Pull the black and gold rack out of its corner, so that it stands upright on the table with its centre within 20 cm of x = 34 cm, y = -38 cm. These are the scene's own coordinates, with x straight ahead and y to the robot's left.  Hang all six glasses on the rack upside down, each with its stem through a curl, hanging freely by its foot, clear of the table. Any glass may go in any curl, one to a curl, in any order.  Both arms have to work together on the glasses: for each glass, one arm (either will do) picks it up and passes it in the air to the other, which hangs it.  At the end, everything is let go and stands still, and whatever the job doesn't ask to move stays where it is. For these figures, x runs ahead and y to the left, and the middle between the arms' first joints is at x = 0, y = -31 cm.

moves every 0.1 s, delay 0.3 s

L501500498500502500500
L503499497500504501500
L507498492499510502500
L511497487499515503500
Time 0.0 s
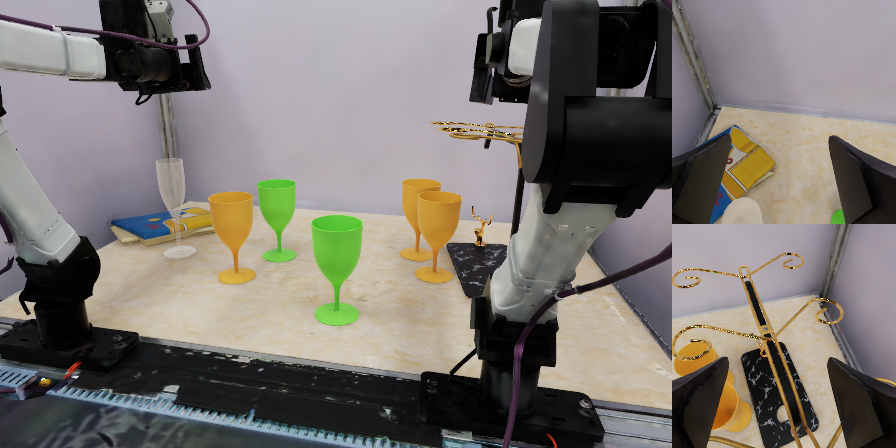C519 R577514445543512590590503457087 L424510495515500599598492485087

L514494480499522504500
L518489475500527504500
L522487472500531505500
L525485471500533506500
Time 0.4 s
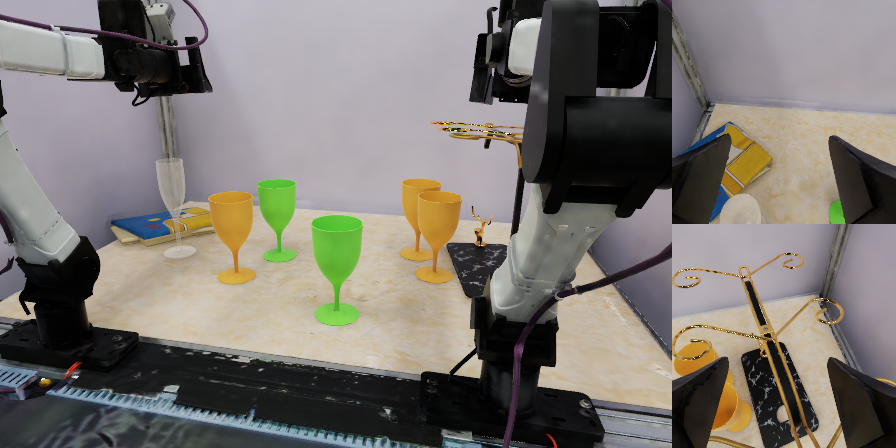C519 R577514445543513590590503457087 L425512494520502598598492480087

L527482470501534506500
L527480469501535506500
L526482469501535505500
L526486469500535506500
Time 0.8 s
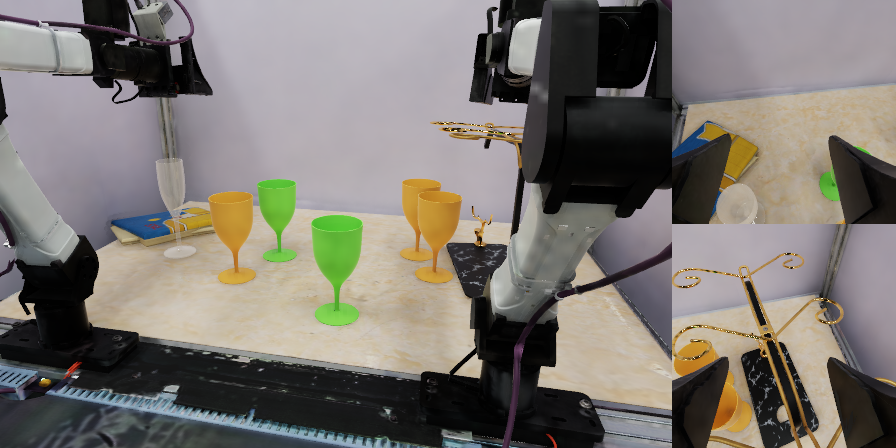C519 R577514445543513590590502457087 L429512488544508589590494456087

L525489469499535506500
L524491469499533505500
L518491473500526504500
L515493475500523503500
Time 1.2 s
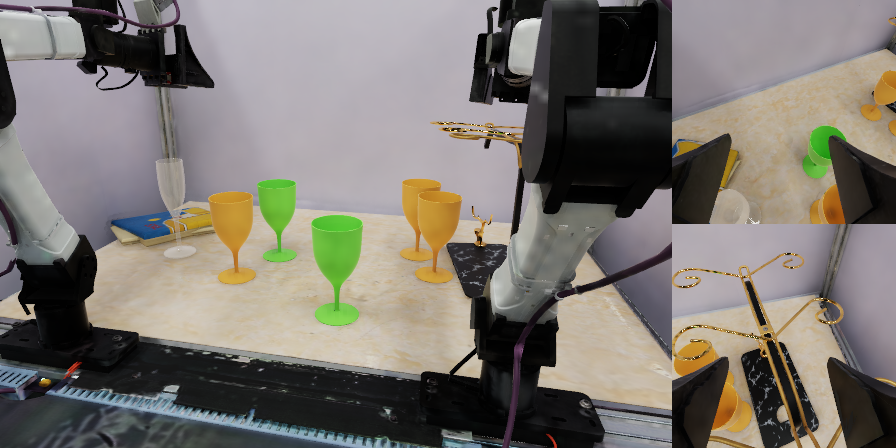C519 R577514445543513590590502457087 L435508481567511573574497432087

L512493477500520503500
L510492481501518502500
L509492482501516502500
L507493485501513501500
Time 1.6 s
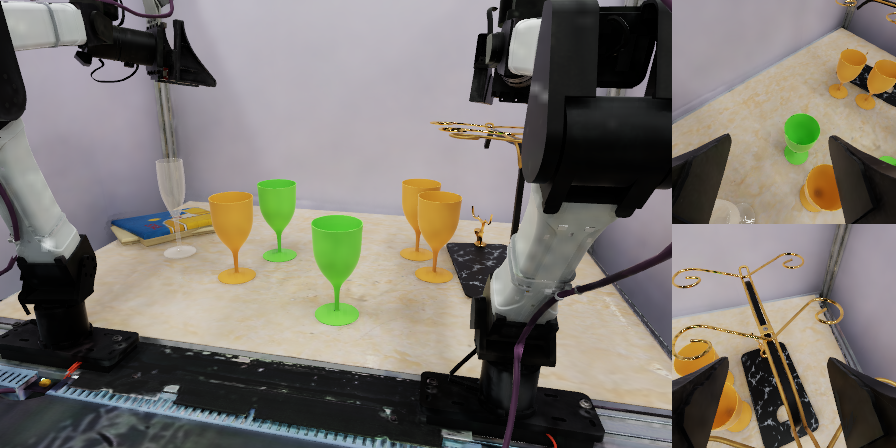C519 R577514445543513590590502457087 L439507475582515555556498417087

L506492485501512501500
L506492485501512501500
L507492485501513501500
L506492487501511501500
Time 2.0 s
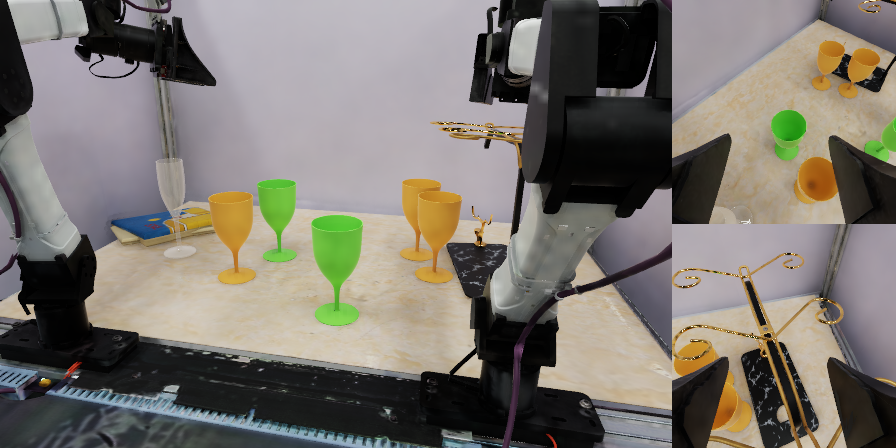C519 R577514445543513590590502457087 L441507473587517546547498412087

L504494489501508500500
L503494490501506499500
L503493491501505499500
L503493492501504499500
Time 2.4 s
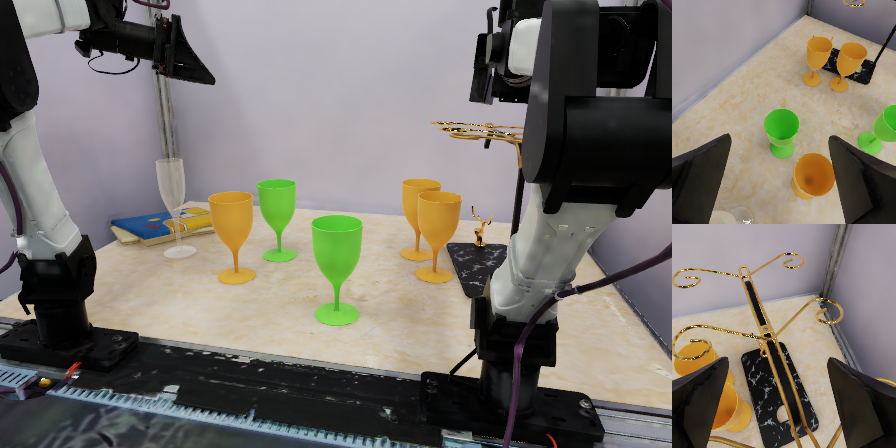C519 R577514445543513590590502457087 L443506471591519538539499408087

L503492493501504499500
L502492494502503499500
L502494496502503499500
L501498498
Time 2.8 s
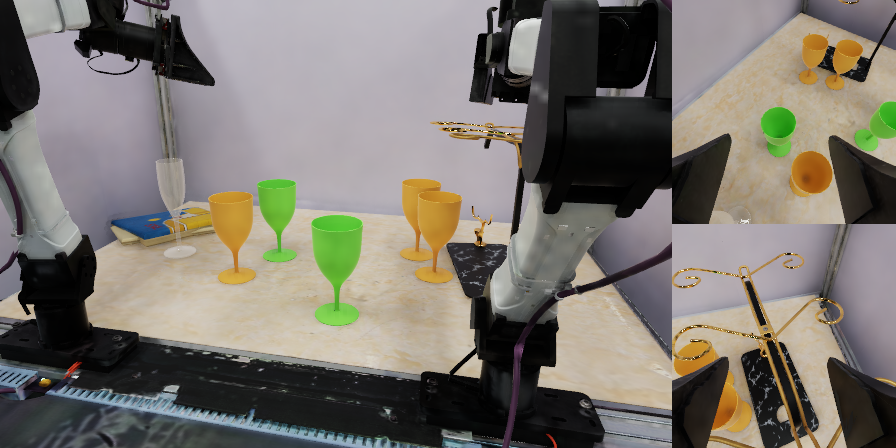C519 R577514445543513590590502457087 L443507470591519536537498407087

hold
hold
hold
hold
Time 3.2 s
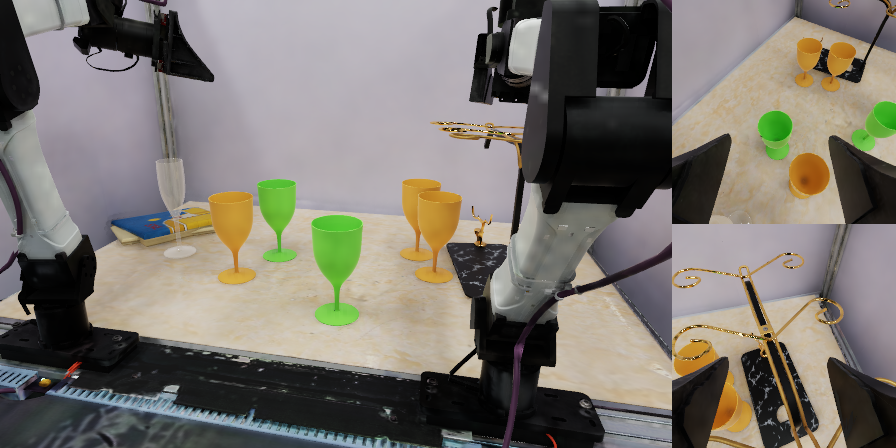C519 R577514445543513590590502457087 L444505468592518534534499406087

R497498501500499502500 L505503500
R495497503501499504500 L511506500
R490493506501497509500 L523513498499499501500
R486488508503497513500 L534520497498498502500
R483484509504496514500 L534521498498496502500
R480481509505495516500 L534520502500494502500
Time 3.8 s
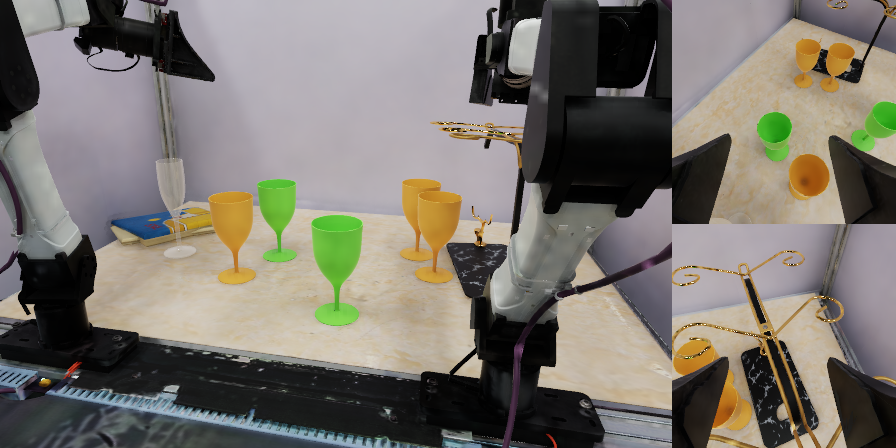C519 R577515444543513589590502457087 L444505468593517533533500406087

R479482509505494517500 L533520506501492502500
R478482510505494518500 L537522505501492502500
R481485508504495515500 L527516507501492502500
R480485508504495515500 L527515508501491501500
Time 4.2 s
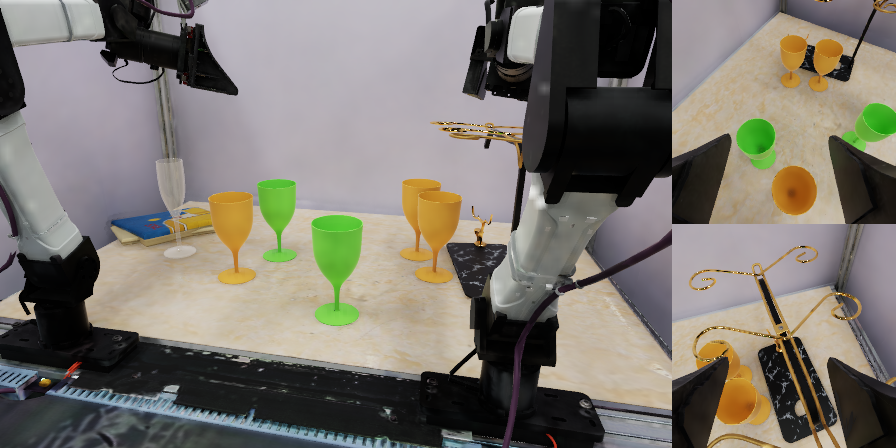C519 R574513447539517590590514459087 L457511464594520528529498404087

R480485508504495516500 L528515509502491501500
R478482509505494518500 L537522506501492501500
R481484507504495515500 L530520506500493501500
R481484507504495515500 L529520509500492501500
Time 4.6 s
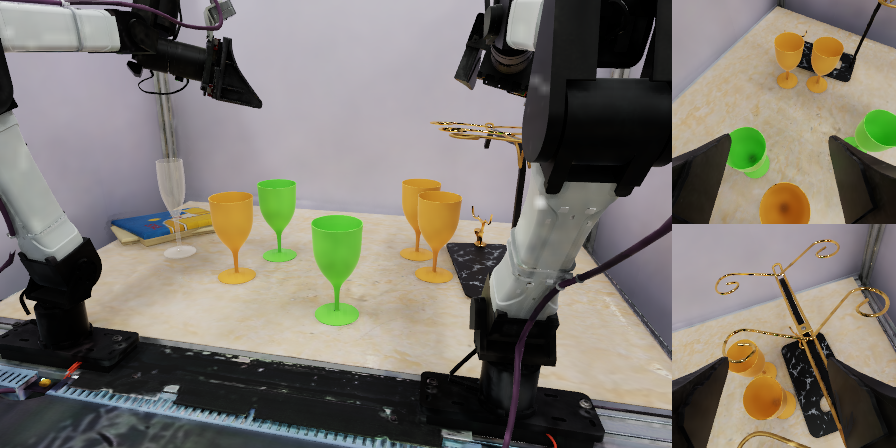C519 R570510449533520592589527462087 L467516463593523529530499405087

R480483507504494516500 L530520510500491501500
R478481509505494518500 L538523506500492501500
R482483507505495515500 L531520506500493500500
R481483507505495515500 L530520508500492500500
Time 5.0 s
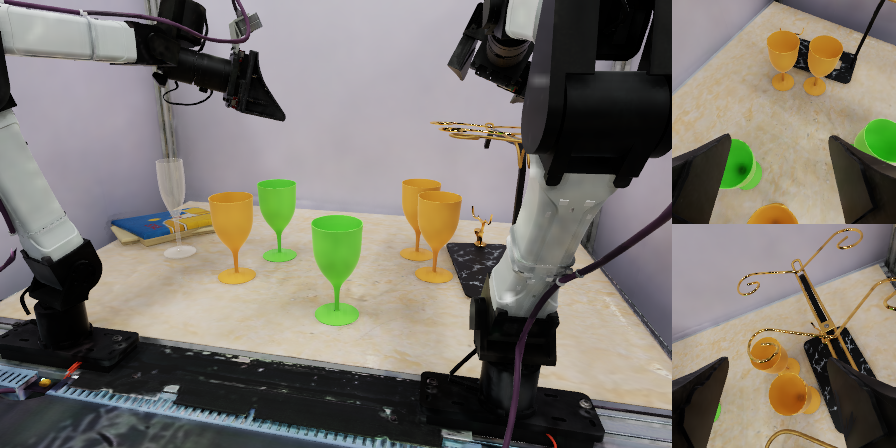C519 R566508451527522594585539466087 L477522461592525529530499405087

R480483507505494516500 L530519509501491500500
R478480509505493517500 L539520505501493500500
R481481507505494514500 L531518504501493499500
R481481507505494515500 L530518506501492499500
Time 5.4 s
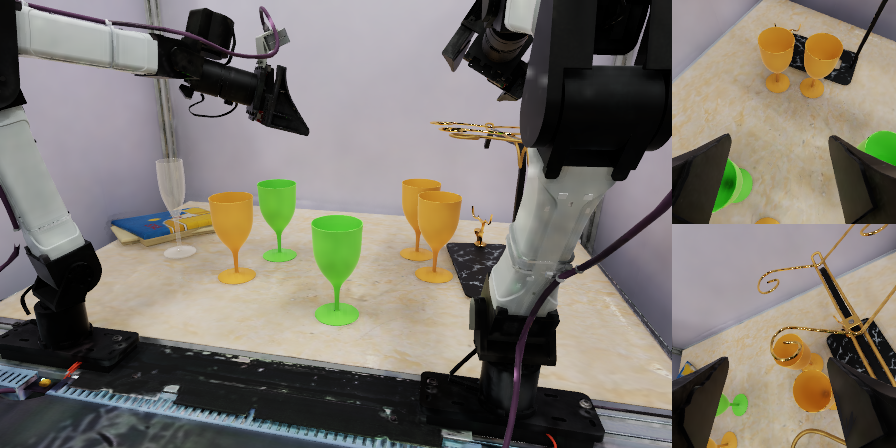C519 R562506454521523595580552469087 L487528460591528530531499405087

R480481507505494516500 L531515506502492498500
R478479508505494518500 L538517504502493498500
R481480507504495515500 L532515504501494498500
R480480506504494515500 L531513505502493497500
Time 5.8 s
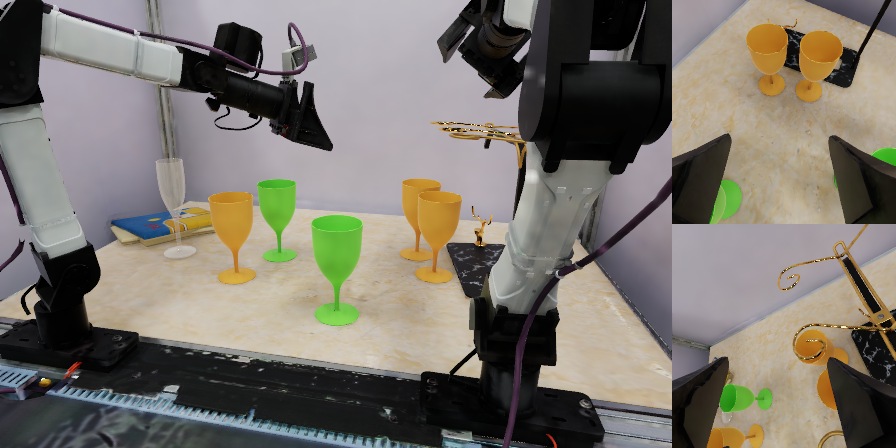C519 R558504456514523596574562474087 L497535459590531530532499405087

R480480506505494516500 L533507506503492496500
R479479507505494517500 L540507503504493495500
R481481506505495514500 L534503503503493495500
R481477507506495515500 L533503504504493494500
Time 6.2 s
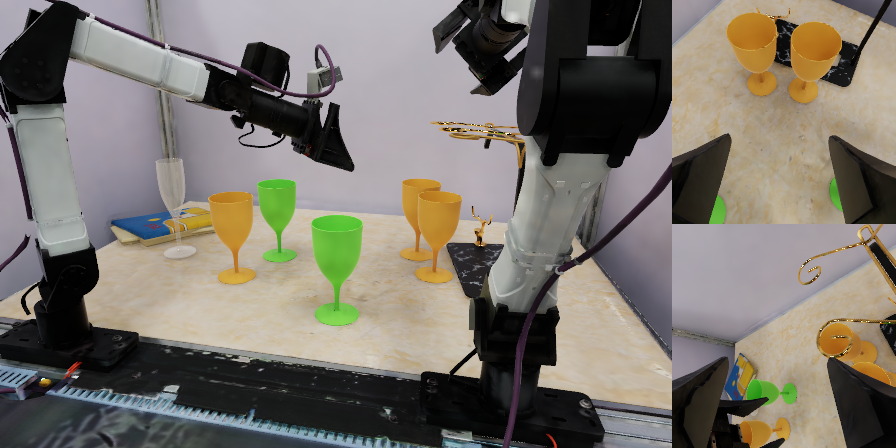C519 R555502458508523597565572478087 L507544457589535529532498405087

R480475508507494516500 L534501505504492493500
R479472509508494517500 L541503504505493492500
R482473508508495514500 L535501503504493493500
R481471508508495515500 L533505501503493492500
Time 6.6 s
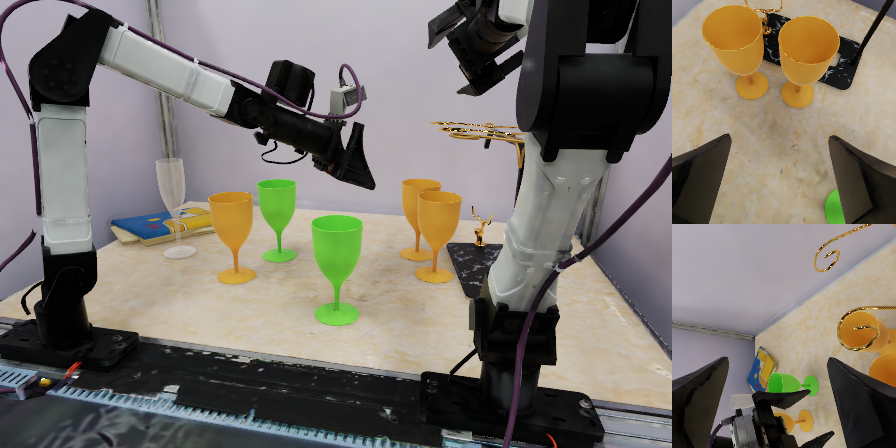C519 R550501460502524597555581479087 L516551454588537530533498405087

R480469508509494516500 L532503502504492491500
R478467509510494518500 L538505501505493490500
R482470507509495514500 L531502501504493491500
R479469509509494517500 L529502501504493491500
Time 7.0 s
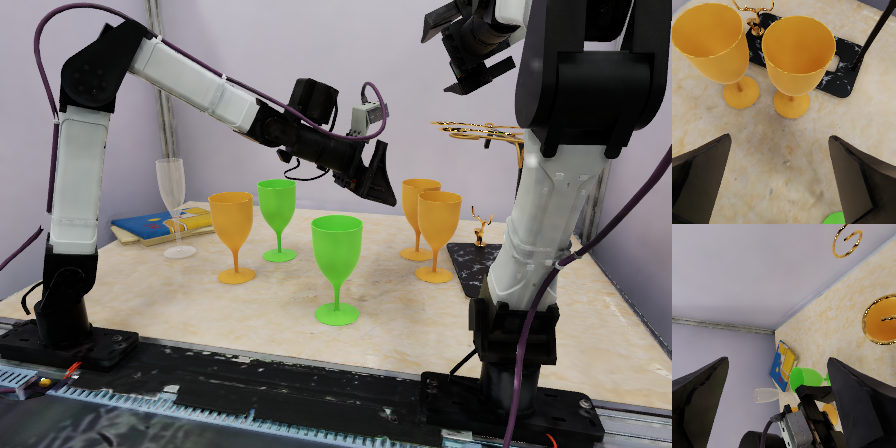C519 R547500462496522597545588482087 L525559453588537531533499406087

R478468510509494518500 L525497502504493490500
R478468509509494518500 L525493503504493490500
R478467509509494518500 L519491503503494491500
R480466507509494517500 L512487504503494492500
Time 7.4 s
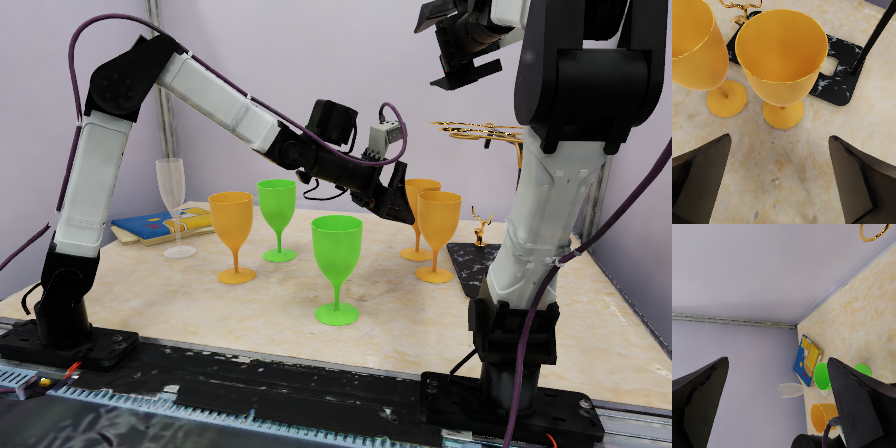C519 R542497465490518598532594486087 L533566450588536532534500406087

R481467507509495515500 L508482506503494492500
R483469506509495514500 L507481506503494492500
R486471503509496511500 L506482505502495492500
R488471502508496509500 L506483504502495493500
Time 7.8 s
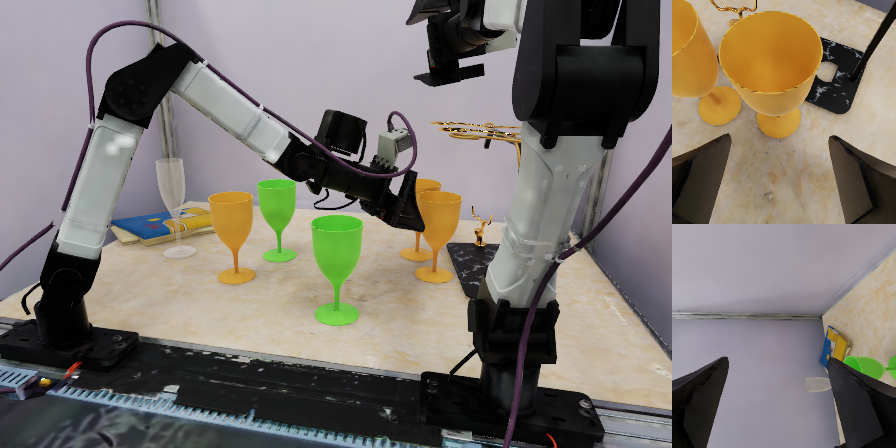C519 R537494468484514598517598489087 L537569450588534533535501406087

R489473502508497508500 L506485503502496494500
R488475503507496508500 L504489502501497495500
R487476504507496509500 L502493501501499497500
R489476502507497507500 L500497501
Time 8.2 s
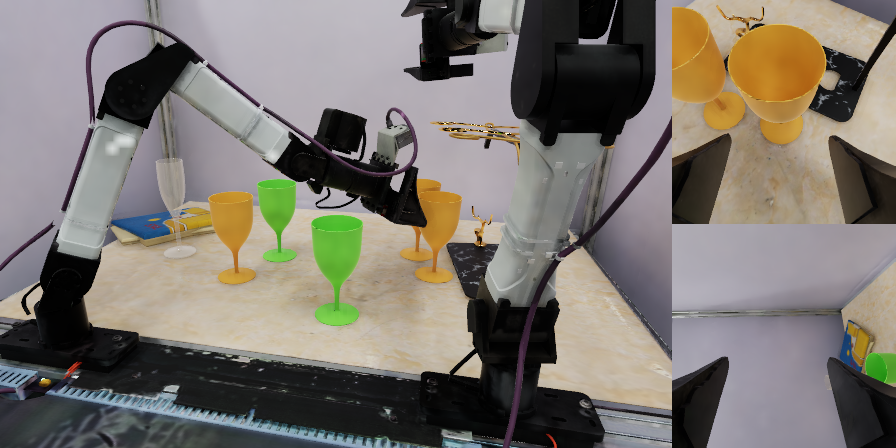C519 R535492469480510598508599492087 L538567451588531536538501408087

R491477501507497506500
R494477499507498504500 L499502500
R495478499507498503500 L499502500
R496480499506498502500 L499502500
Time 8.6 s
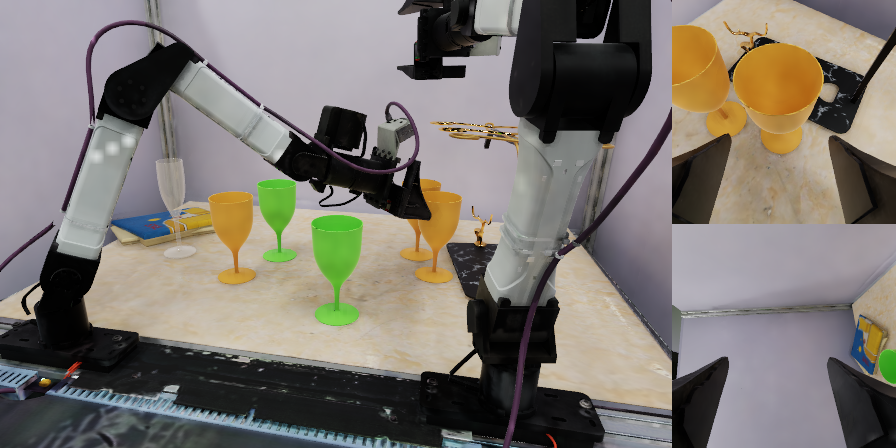C519 R532491471478508597502600492087 L539564451588527538540500408087

R496481499506498501500 L499502500
R496483499505499501500 L499502500
R497488498504499500500 L499502500
R498494499 L499502500
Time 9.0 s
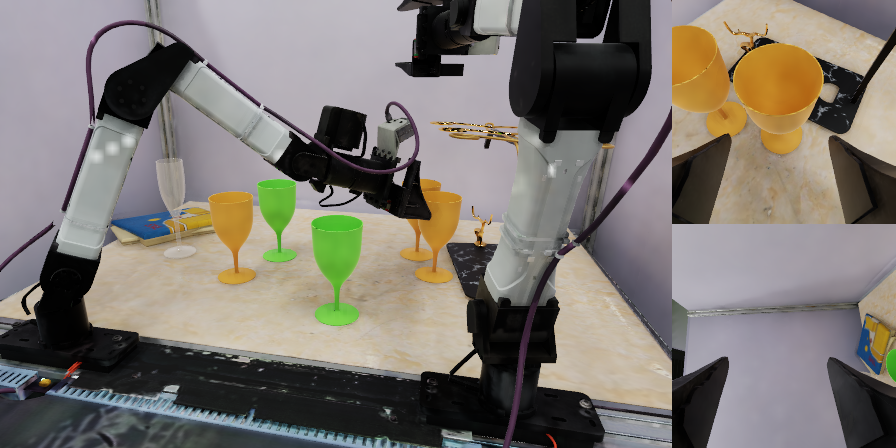C519 R532489471478506597500600494087 L539564451588526538540500408087

L498502501
L498502501
L498502501
L499502500
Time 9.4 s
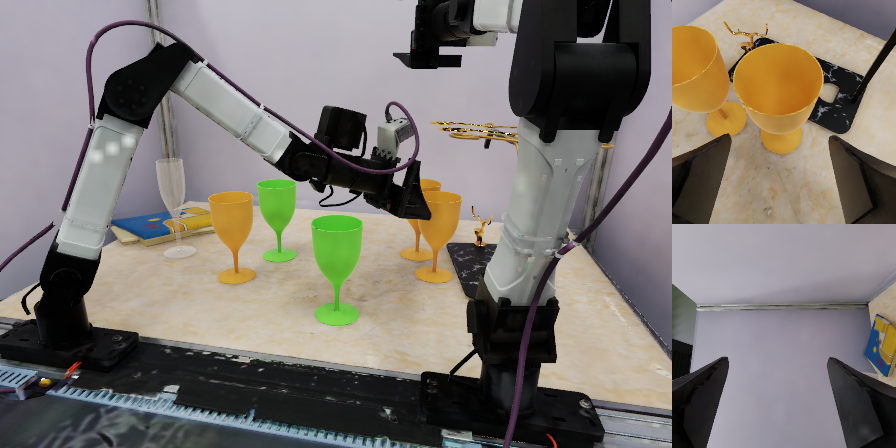C519 R531485470476501597500600499087 L539564451588526538540500408087

L499502500
hold
hold
hold
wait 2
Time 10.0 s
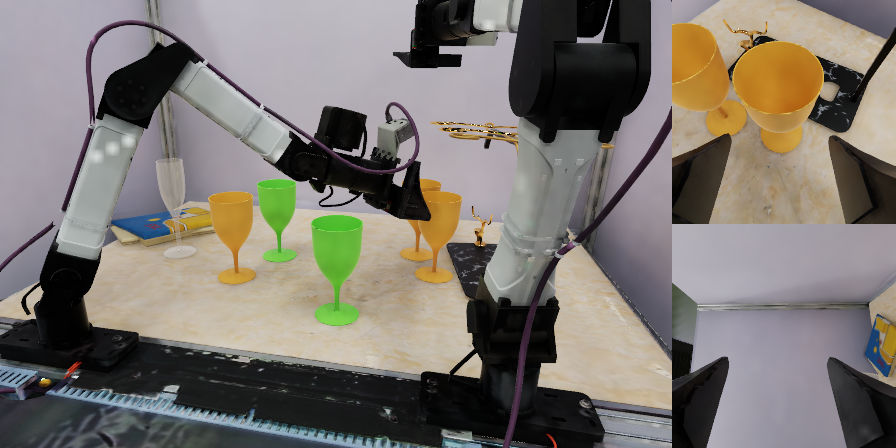C519 R531485470476501597500600499087 L539564451588527538540500408087

L504500501
L507501503
L517503509
L526506514
L530512515
L528516514
L524516512
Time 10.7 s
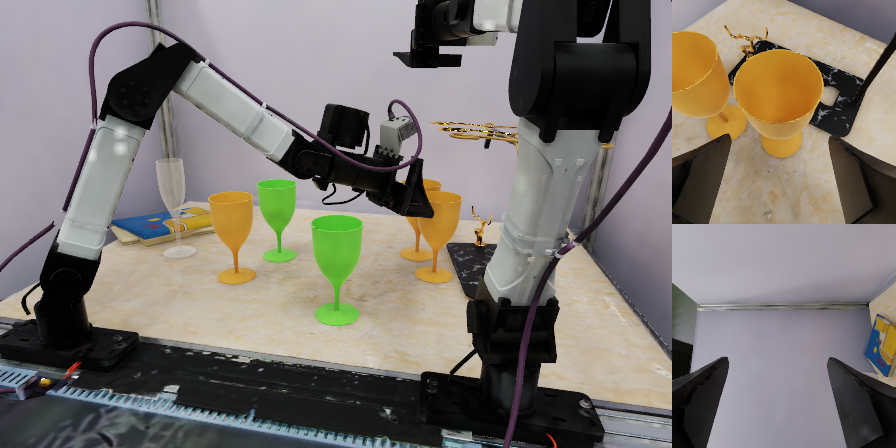C519 R531485470476501597500600499087 L540563452589526538540500408087

L522513511
L518511509
L514510508
L508510505
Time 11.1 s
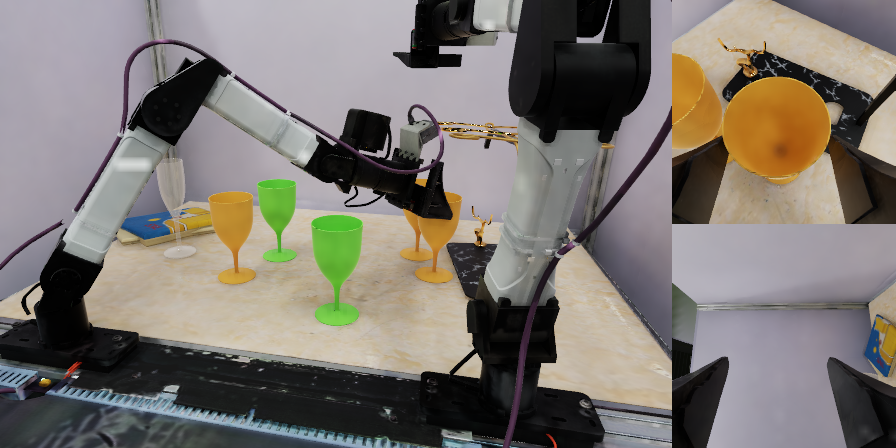C519 R531485470476501597500600499087 L551565456589526538540500408087

L504509503
L501507502499500501491
L501506502500500501491
L501505502500500501482
